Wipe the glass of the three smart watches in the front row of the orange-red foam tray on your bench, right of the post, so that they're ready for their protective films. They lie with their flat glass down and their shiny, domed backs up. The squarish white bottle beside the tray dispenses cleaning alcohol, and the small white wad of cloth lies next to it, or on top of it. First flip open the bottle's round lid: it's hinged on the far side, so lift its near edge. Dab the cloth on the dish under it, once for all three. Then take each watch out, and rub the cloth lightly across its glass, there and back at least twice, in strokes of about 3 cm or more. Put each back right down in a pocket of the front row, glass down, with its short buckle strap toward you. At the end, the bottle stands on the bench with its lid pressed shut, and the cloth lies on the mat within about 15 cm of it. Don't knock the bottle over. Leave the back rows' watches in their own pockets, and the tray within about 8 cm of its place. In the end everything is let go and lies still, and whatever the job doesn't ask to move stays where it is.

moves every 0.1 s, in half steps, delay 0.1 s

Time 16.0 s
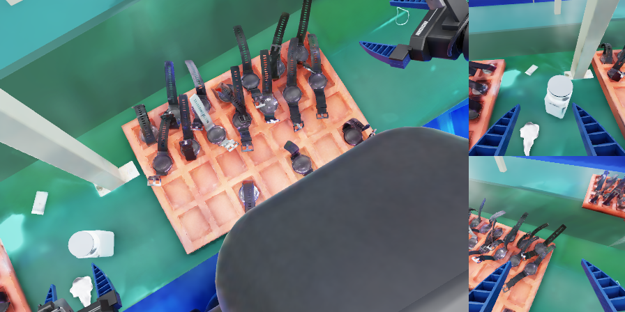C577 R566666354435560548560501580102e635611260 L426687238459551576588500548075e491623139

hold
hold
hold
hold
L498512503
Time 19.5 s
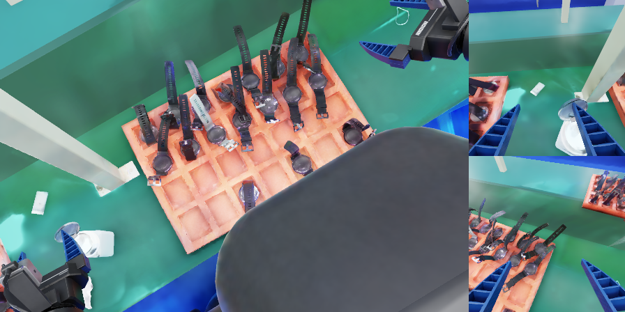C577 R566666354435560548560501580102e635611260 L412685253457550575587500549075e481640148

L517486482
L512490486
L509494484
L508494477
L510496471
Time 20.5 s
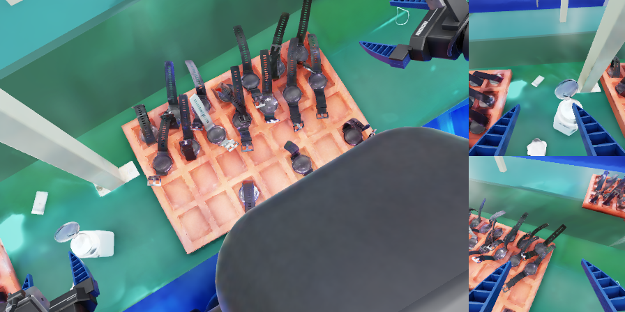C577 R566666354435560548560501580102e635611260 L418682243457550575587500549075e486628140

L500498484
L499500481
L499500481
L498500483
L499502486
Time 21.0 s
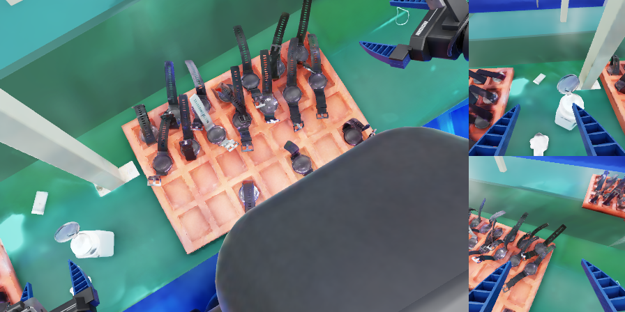C577 R566666354435560548560501580102e635611260 L418681239457550575587500549075e485623137

L498502487
L498500487
L500500488
L499500490
L499500490
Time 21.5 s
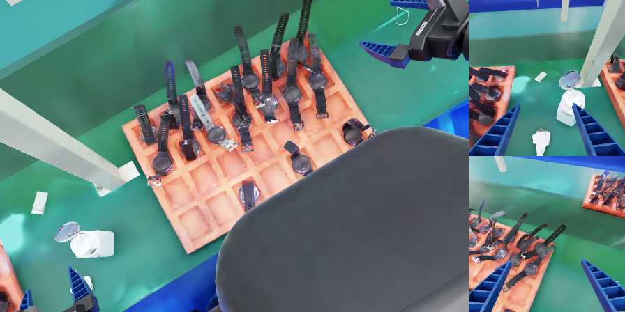C577 R566666354435560548560501580102e635611260 L418681237457550575587500549075e484620136

L499500490
L499502490
L499502490
L499500490
L499500490
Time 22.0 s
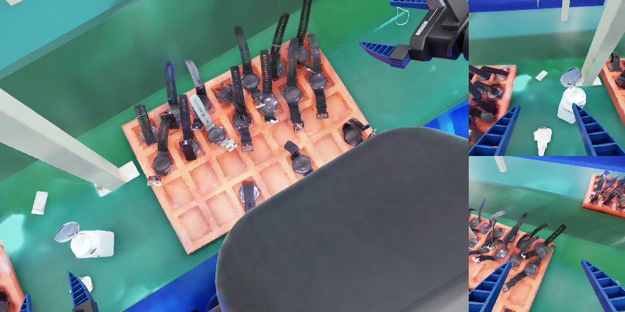C577 R566666354435560548560501580102e635611260 L418681235457550575587500549075e484617135

L498500492
L498502492
L499500490
L499500493
hold
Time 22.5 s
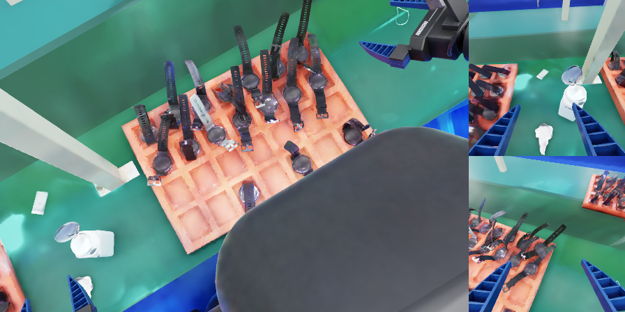C577 R566666354435560548560501580102e635611260 L418681233457550575587500549075e483614134

hold
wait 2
L500506500498502499500e489500499
L504526505493506496500e477508501
L510548510486512492500e466522504
L514566515482516487500e454534508
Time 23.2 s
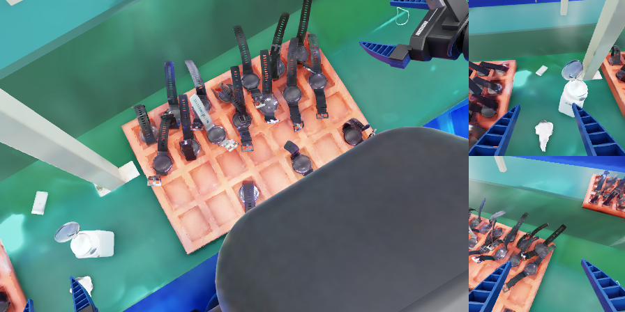C577 R566666354435560548560501580102e635611260 L419685233461554574588500547075e479615134

L516576516476520486500e441540515
L517582514471524486500e431544521
L512580511468526487500e425544527
L504576505465528489500e421540534
L498564499465528492500e419534537
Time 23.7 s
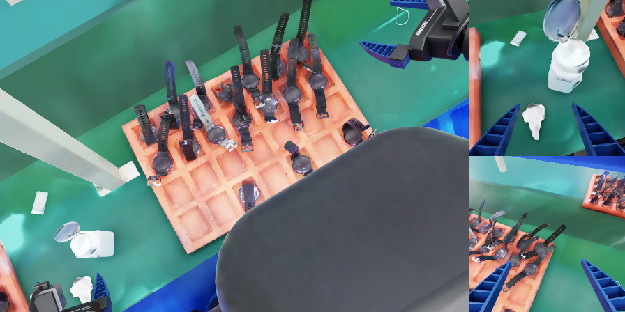C577 R566666354435560548560501580102e635611260 L423706234483577562596499528075e464625138

L490552494466526495500e423528539
L482540487465522496500e429522540
L477528487470520497500e436516540
L478516490476516498500e449510533
L480508491481512501500e462506527
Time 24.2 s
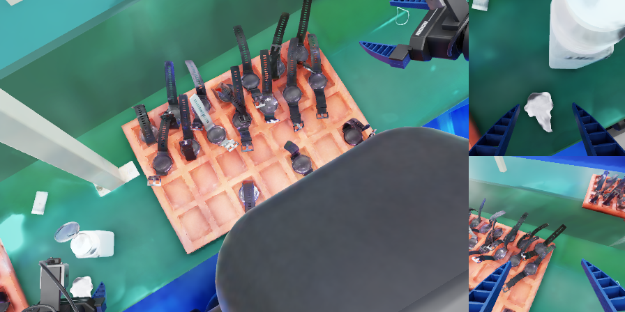C577 R566666354435560548560501580102e635611260 L418718230498594535600500508075e446630148

L489504496488508500500e477504517
L496502500e492502507
hold
hold
hold
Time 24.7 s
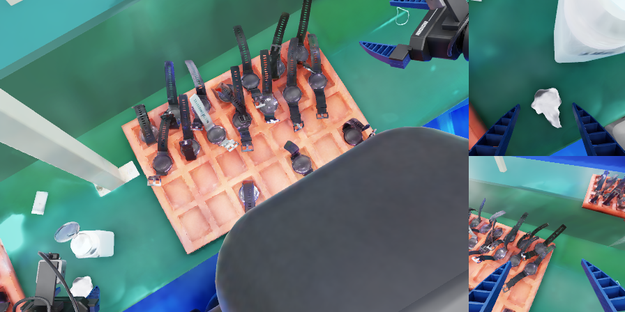C577 R566666354435560548560501580102e635611260 L416718229499595531600500504075e442631151

hold
L502504501
L502506501
L502508501
L501508503
L501506503
L498506503
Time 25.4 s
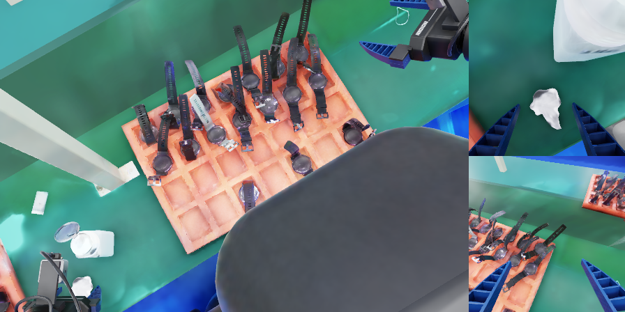C577 R566666354435560548560501580102e635611260 L417720229499595530600500504075e442632151

L499508502
L501508503
L501508503
L501506503
L501506503
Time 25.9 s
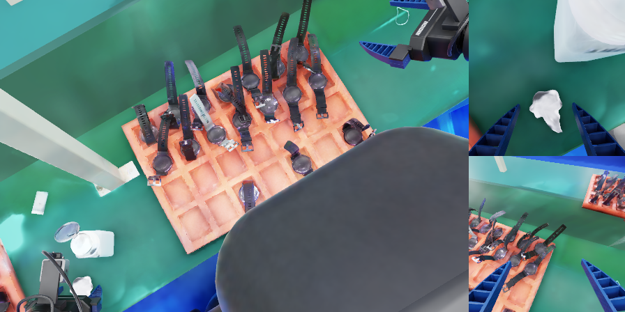C577 R566666354435560548560501580102e635611260 L417721229499595530600500504075e442633152

L501508503
L499508502
L499506502
L501504503
L501504503
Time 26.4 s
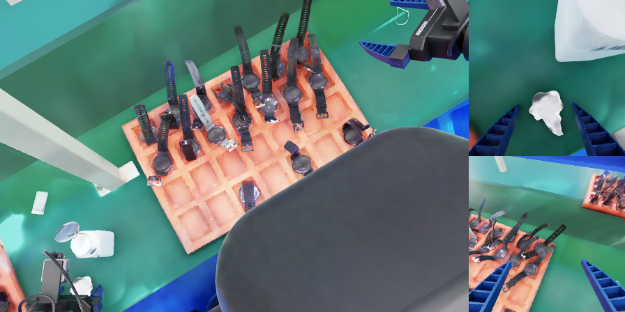C577 R566666354435560548560501580102e635611260 L416723229499595530600500504075e442634152

L501506503
L501506503
L500500500
L500500500
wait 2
L501498503500500500460
